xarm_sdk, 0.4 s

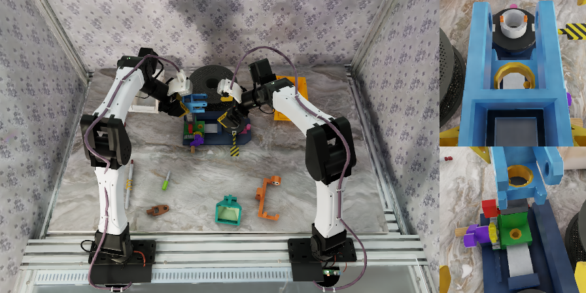R 425 -9 165, 12 80 -59, 99 -14 1, 80. L 443 113 165, -1 -71 -70, -100 0 1, 40. Camera -161 -6 947, 49 1 -87, -1 -100 -1
right.set_servo_cartesian([425.5, -9.2, 165.0, 179.1, -53.8, 82.4])
right.set_gripper_position(734)
left.set_servo_cartesian([443.4, 113.5, 164.8, 179.1, -45.5, -89.2])
left.set_gripper_position(364)

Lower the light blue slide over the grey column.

right.set_servo_cartesian([425.5, -9.2, 165.0, 179.2, -53.8, 82.3])
left.set_servo_cartesian([444.3, 112.9, 145.2, 181.2, -45.9, -90.7])
left.set_gripper_position(337)
